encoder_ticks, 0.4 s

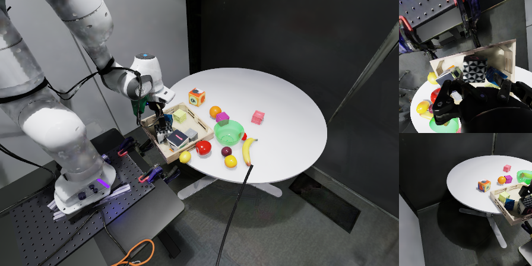R joints 11 3 -2 -163 -1 166 33, 358 56 107, 0 0 -100, 38 92 0, 88. Camera 55 -542 758, 46 48 -75, 73 -69 0
2174,2081,2024,193,2035,3935,2427,88

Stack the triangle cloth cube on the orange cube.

2173,2094,2022,179,2035,3963,2442,88
